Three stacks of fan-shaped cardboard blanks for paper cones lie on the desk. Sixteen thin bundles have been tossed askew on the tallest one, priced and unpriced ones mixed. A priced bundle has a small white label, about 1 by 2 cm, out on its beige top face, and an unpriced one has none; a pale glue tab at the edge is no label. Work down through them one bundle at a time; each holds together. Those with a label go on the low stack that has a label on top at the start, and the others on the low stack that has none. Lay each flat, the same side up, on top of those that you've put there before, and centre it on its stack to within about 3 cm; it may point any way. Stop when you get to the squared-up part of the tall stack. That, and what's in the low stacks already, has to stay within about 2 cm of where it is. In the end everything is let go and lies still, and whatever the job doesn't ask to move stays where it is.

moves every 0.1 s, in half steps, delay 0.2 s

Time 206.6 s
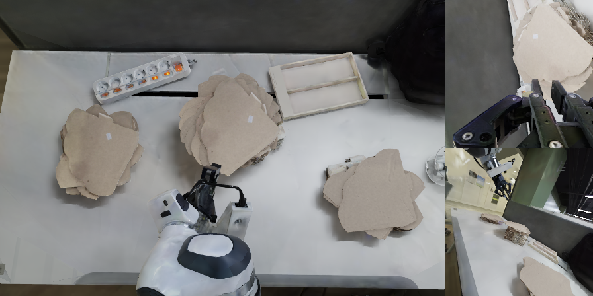C572 R499717306523561576484579442019e546615183

R517628502528488495500
R515620508532490496500
R512614511535492496500
R504580514531494495500
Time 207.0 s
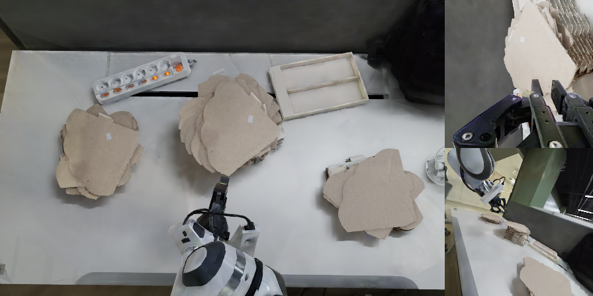C572 R504743306519545587492589455019e534617201

R501554514527496497500
R498514511513498501500
R497504503
R499496502
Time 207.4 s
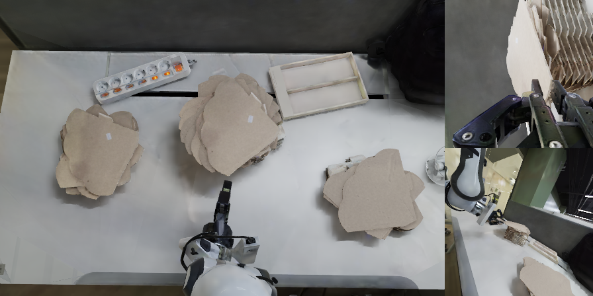C572 R505758308517526595496597474019e521626222

hold
hold
hold
hold
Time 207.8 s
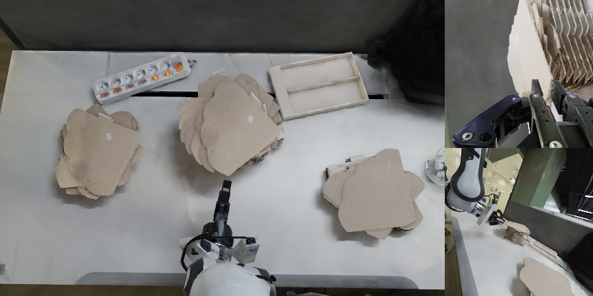C572 R505758309516526595495597475019e520627223

hold
hold
R502512501511500496500
R502522504521502494500
R501532511525500495500
